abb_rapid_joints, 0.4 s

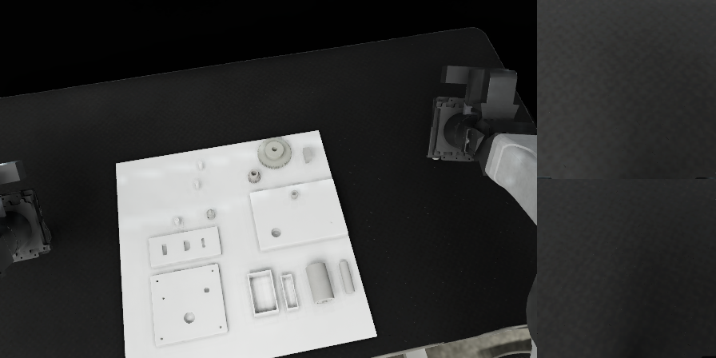R joints -16 123 88 -16 1 0, 499 -398 33, 61 -19 -77, -29 -96 1, 32. L joints 8 119 79 -11 5 6, 490 312 24, 64 0 -77, 0 -100 0, 23. Camera 145 -1 763, 44 -10 -89, -22 -98 0
T_ROB_R: MoveAbsJ [-16.4,122.7,88.1,-15.7,0.5,0.1], vmax, fine, tool0;
T_ROB_R: g_MoveTo 31.7;
T_ROB_L: MoveAbsJ [8.3,118.8,78.8,-10.9,5.1,6.4], vmax, fine, tool0;
T_ROB_L: g_MoveTo 23.3;

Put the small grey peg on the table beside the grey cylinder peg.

T_ROB_R: MoveAbsJ [-15.5,114.0,86.4,-15.4,0.4,-0.1], vmax, fine, tool0;
T_ROB_R: g_MoveTo 31.8;
T_ROB_L: MoveAbsJ [8.2,114.6,78.7,-11.1,5.1,6.5], vmax, fine, tool0;
T_ROB_L: g_MoveTo 24.2;
